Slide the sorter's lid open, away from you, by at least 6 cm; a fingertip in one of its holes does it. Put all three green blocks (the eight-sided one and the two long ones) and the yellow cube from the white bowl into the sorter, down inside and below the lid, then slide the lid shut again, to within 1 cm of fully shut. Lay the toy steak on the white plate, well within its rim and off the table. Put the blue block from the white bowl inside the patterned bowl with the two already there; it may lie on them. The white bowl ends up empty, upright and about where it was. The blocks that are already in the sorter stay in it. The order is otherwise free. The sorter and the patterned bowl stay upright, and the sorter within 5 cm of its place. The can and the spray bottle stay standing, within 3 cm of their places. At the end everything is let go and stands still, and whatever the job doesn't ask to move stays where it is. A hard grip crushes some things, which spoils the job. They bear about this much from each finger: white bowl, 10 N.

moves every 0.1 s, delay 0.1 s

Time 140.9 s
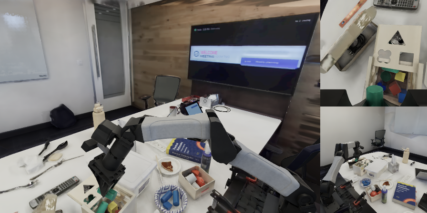C520 R457614349447585498534523591025

R498512502501500499490
R497524503
R496534503501500497490
R500539503501500496490
R500540503501500496490
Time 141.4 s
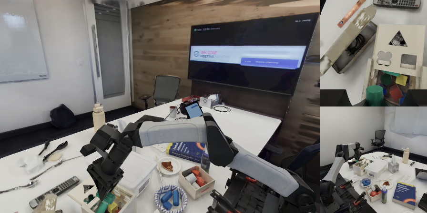C520 R456621349448585498534523591025

R499537504502500497490
R500537504502500497490
R499537505502500498490
R498535506503500499490
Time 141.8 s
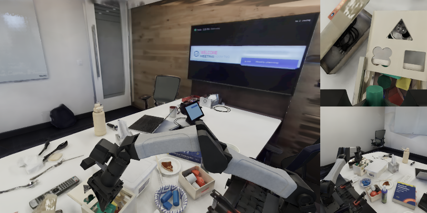C520 R455633349450587498535522591025

R498533506503500499490
R500528506503500499490
R500524506503500499490
R499515506503500500490
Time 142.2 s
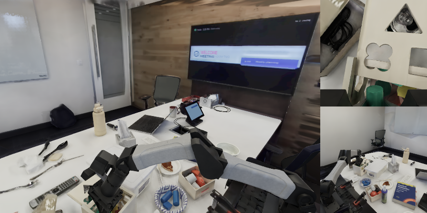C520 R454644349451587498535522591025

R499510506503500500490
R499504506503500501515
R498500506503500501515
R500500505503499500514
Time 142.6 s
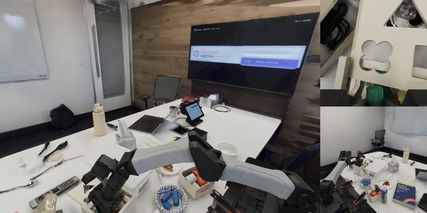C520 R454647350450587498535522591033

R502500505503499499500
R500494504503499501500
R498488504503499502500
R498477503503500502500
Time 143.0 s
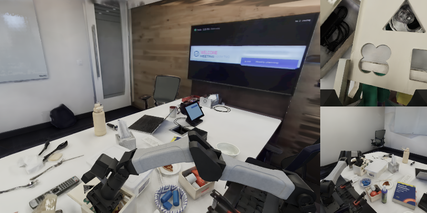C520 R453647350449586499535522591039

R499466503502500502500
R500453502502500503500
R499439501501500504500
R500432501502500504500
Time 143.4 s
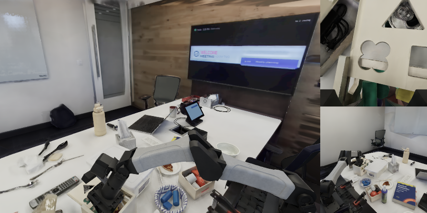C520 R455645350452587498535521591039

R501432501502500504500
R499436503503500505500
R498440504504500506500
R496451504503499506500
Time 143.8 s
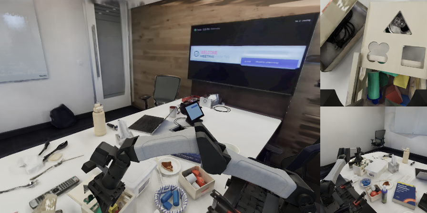C520 R457634350453588498536521591039

R496461504503500506500
R496468504503499505500
R497471503503499504500
R497472503503500504500
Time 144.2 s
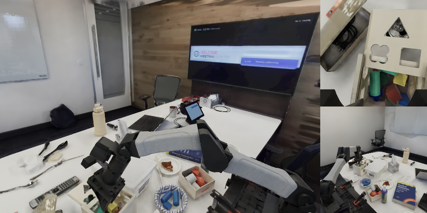C520 R457630350452588498535521591039

R496472503503500505500
R496471503503500505500
R496472503503500505500
R497475503502500504500
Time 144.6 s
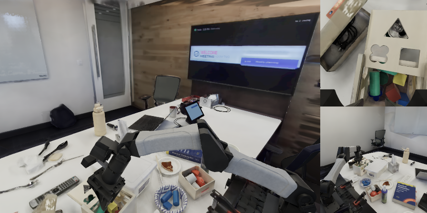C520 R457628350452588499535520591039

R498484502502499502500
R501496501
R502504500
R501504500
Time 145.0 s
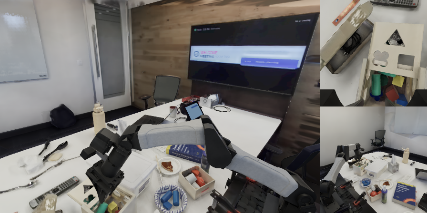C520 R456622351448586501534520592039

R501504499
R500503499
R499503499
R499503499
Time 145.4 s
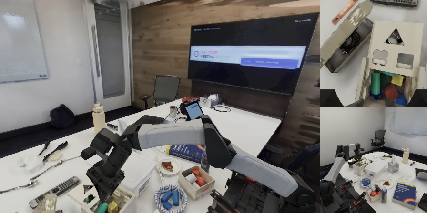C520 R456622351449586501534519592039

R499504499
R499503499
R500505499
R502508499
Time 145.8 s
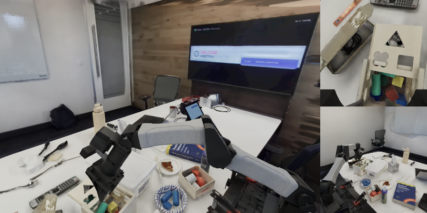C520 R456621351448585501534520592039

R502508499
R502508499
R496509507501501500462
R490509515502502502462
R485509523507504505476
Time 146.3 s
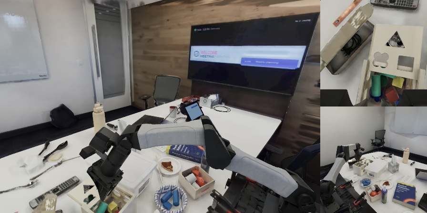C520 R454622351447585501534520592013

R484507529511505507500
R486505528513506509500
R495510523513505507500
R503509519512505505500
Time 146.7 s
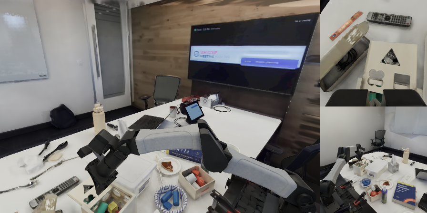C520 R447626357439578511535515593000

R498492517513504508500
R492478514511503510500
R490473512509502509500
R492473510507502507500
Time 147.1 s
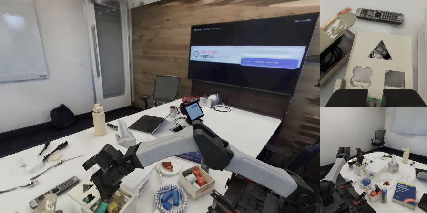C520 R448636362437575520538507592000

R493477508505501506500
R493481507504501505500
R494483506504501505500
R493485506504501505500
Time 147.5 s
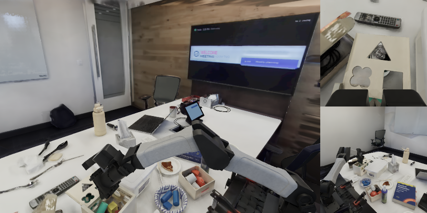C520 R447636363436573522538505593000

R493488506504501505500
R494489505503501504500
R494492504503501504500
R496496503502501503500
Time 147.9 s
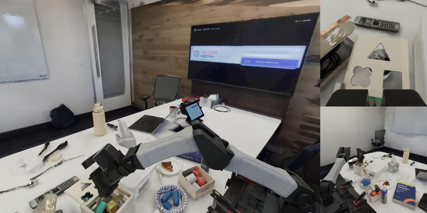C520 R446635364434571524538504593000

R496496504502501503500
R498497503
R499498502
hold
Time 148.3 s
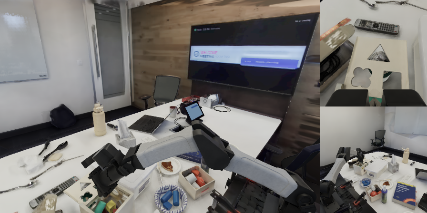C520 R445634364433570525538504592000

R500499502
hold
hold
R502501500
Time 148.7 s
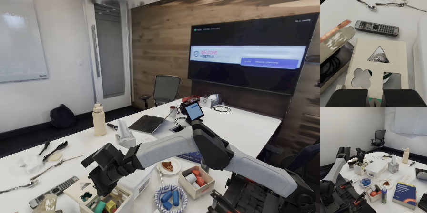C520 R444634365432569525538504592000

R503501500
R503501500
R503501500
R503501500
